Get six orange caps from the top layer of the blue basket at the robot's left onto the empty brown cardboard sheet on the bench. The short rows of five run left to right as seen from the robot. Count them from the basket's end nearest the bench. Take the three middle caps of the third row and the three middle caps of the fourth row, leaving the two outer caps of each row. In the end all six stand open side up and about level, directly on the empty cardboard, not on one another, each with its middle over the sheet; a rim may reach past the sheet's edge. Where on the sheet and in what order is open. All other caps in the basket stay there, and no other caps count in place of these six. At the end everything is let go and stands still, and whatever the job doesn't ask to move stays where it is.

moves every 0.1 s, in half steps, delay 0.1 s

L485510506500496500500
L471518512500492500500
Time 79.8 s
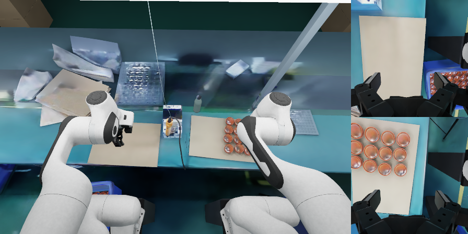C562 R580715334498600497498497400085e578627218 L430712335501600500500500400085e428627218

L446534516500482500500
L424552517498476500500
L417560516496474501500
L411566511494470503500
L410566507494468503500
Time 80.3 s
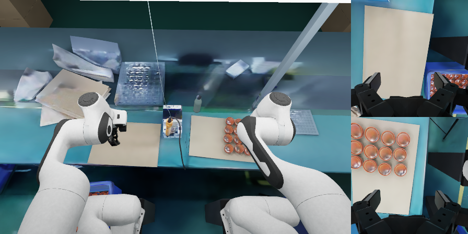C562 R580715334498600497498497400085e578627218 L420717338503600502511502401085e429626221

L406566504495464505500
L427552500495474505500
L426552493495472505500
L423552487497468505500
L419552484497466505500
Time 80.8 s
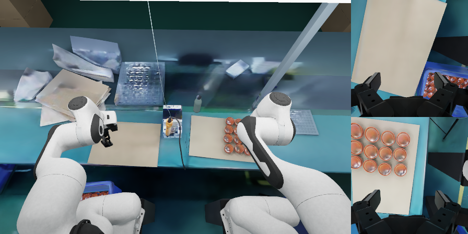C562 R580715334498600497498497400085e578627218 L407725339502600502529501404085e431623227

L413556474496462503500
L410558467496460503500
L421554469494462503500
L420556463495462505500
L419556459495460505500
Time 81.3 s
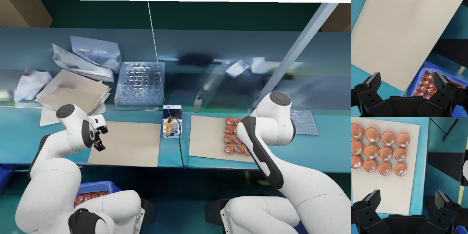C562 R580715334498600497498497400085e578627218 L393732334502600502550501414085e432622231

L430550462495464505500
L429552454494462503500
L426552450496460503500
L435548455496464503500
L434550447494462503500
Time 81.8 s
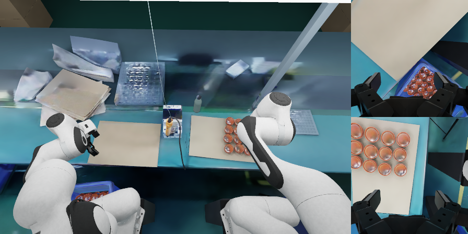C562 R580715334498600497498497400085e578627218 L381739328502600503569501428085e432621235

L433552443494460503500
L442548448494464503500
L439550442494464503500
L438552436494462503500
L445548441494464503500
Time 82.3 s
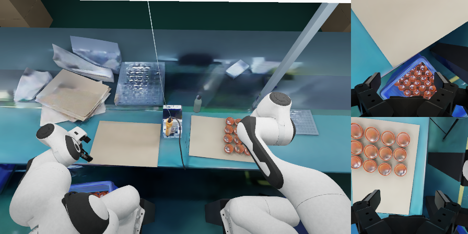C562 R580715334498600497498497400085e578627218 L371745319501600502584501445085e431620238

L444552435494464501500
L444554431494462501500
L448552437494464501500
L447556431494464501500
L449558427494462501500
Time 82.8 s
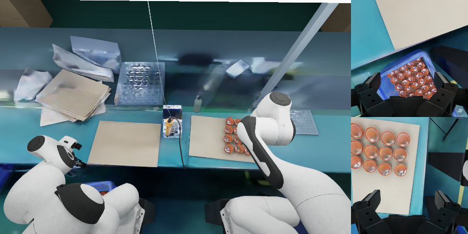C562 R580715334498600497498497400085e578627218 L361751309501600502594500466085e429620242

L451558426494464503500
L452562422494464501500
L456564420494466501500
L456568418494464501500
L468554436494474501500
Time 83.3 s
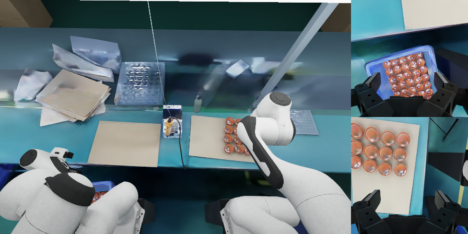C562 R580715334498600497498497400085e578627218 L353759297500600503599501487085e424619247

L472558433494476499500
L474562433494476499500
L471568425496472499500
L476562435496476499500
L480568432496482499500
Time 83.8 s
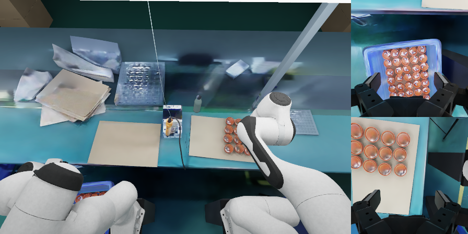C562 R580715334498600497498497400085e578627218 L347768286499600501600501503085e416620253

L482572430496490499500
L479578424496494499500
L484568432496496499500
L484574430494498499500
L484576432494500499500
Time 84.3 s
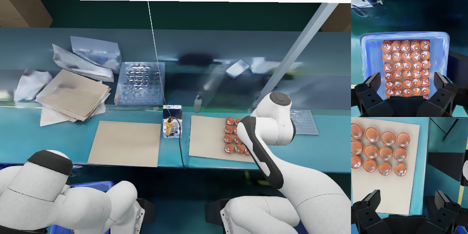C562 R580715334498600497498497400085e578627218 L345778276499600502600501509085e405623262

L482584430494502499500
L485574440493502497500
L487580441495500495500
L488586443
L489594441
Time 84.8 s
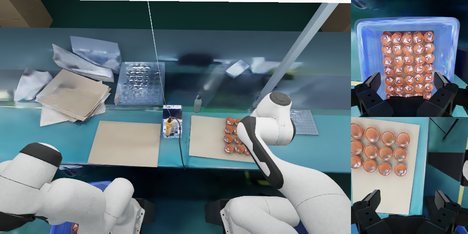C562 R580715334498600497498497400085e578627218 L343789266499600501600501508085e392629267

L493582451
L497590454
L498594458
L500602458
L501588465
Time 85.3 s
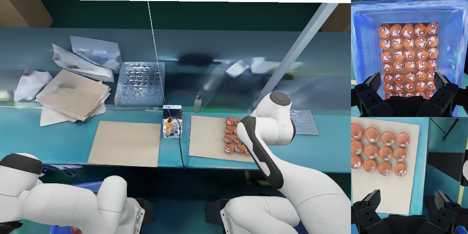C562 R580715334498600497498497400085e578627218 L342801257499600500600501508085e376638261

L504592469
L502588475
L501584482
L502578486
L502570488
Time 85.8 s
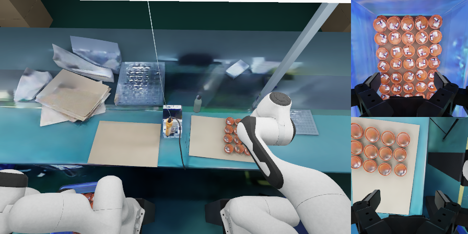C562 R580715334498600497498497400085e578627218 L343814252500600499600500510085e365650252

L501552492
L499544494
L499538496
L499536496
L501536496
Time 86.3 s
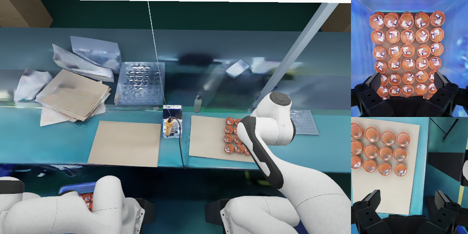C562 R580715334498600497498497400085e578627218 L343820250500600499599500510085e360656248

L501538496
L501538496
L502536498
L502530498
L500524500
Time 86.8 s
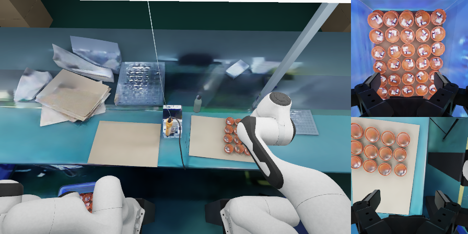C562 R580715334498600497498497400085e578627218 L344823250500600499599500510085e358660247

L500520500
L500518500
L500516500
L502516498
L502512498
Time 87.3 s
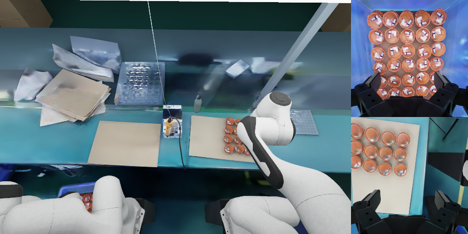C562 R580715334498600497498497400085e578627218 L344824250500600500600500509085e357661246

L500508500
hold
hold
L498496502
L500496500
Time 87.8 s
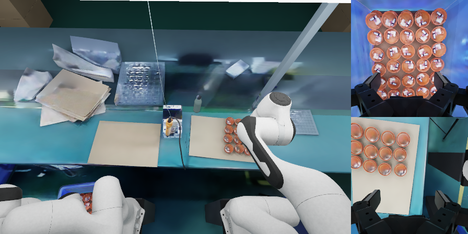C562 R580715334498600497498497400085e578627218 L344826250500600500600500509085e356663244

L500496500
L502496500
L502496500
L502496500
L502496500
L502496500
L502496500
L502496500
L502496500
L502496500
L502496500
L502496500
L502496498
L502496498
L502496498
L502496498
L502496498
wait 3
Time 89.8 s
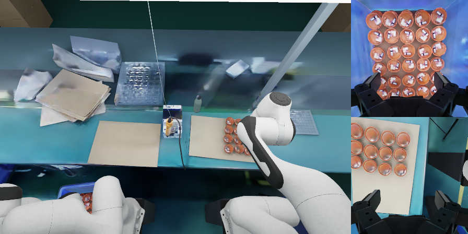C562 R580715334498600497498497400085e578627218 L344825249500600500600500508085e357662245

hold
hold
L508516503500504500477
L517530504500508500477
L529556506500518500480
L539582504500526500494
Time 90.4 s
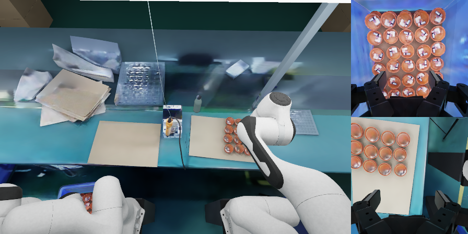C562 R580715334498600497498497400085e578627218 L345826250500600500600500505062e356665244

L539588502500526500500
L540604500500532500500
L535612501500536502500
L522604501500534502500
L520610501500538502500
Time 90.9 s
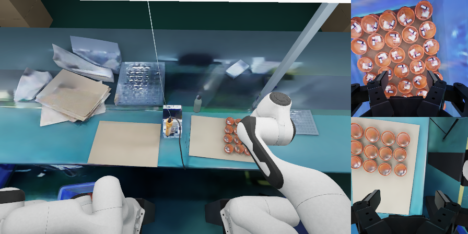C562 R580715334498600497498497400085e578627218 L354838251501600500599499487062e351677243

L518616501502542502500
L512600502501536504500
L512606502501538504500e484616514
L512612502501540504500e489622522
L508604503501536504500
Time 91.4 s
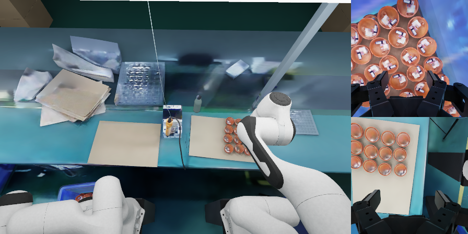C562 R580715334498600497498497400085e578627218 L358852251502600501594498465062e348692243

L506604501499532504500
L503600504499530504500
L501594504501528504500
L498586502501524506500
L498576502501520506500
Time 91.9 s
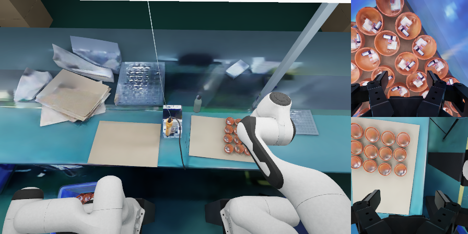C562 R580715334498600497498497400085e578627218 L360865251503600500587498450062e347705247

L498558500501514506500
L498552500501512504500
L496548501501512504500
L496546503501512504500
L496548503501510504500
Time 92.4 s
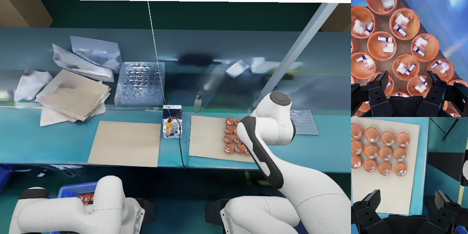C562 R580715334498600497498497400085e578627218 L360870251502600500584498445062e348711248

L500548502501510504500
L500550502501510504500
L500546502503510504500
L500540502503508504500
L500534502502506502500e507534503
